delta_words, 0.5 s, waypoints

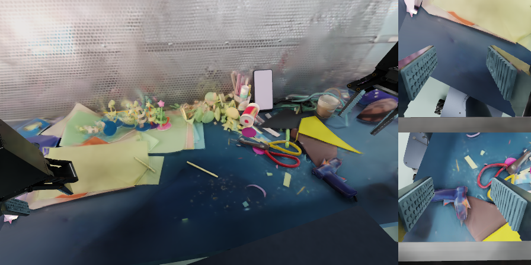R 371 278 345, -45 87 -23, -45 0 89, 65. L -266 305 169, -21 93 31, 82 -1 57, 57. Base. Head -16 42. Camera 466, 0 67 74, 100 0 0

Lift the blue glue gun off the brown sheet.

R right 42 down 129 away 17 tipnear 5 ccw 3 tipleft 8 open 1 L right 0 open 2 B500500500 E500500
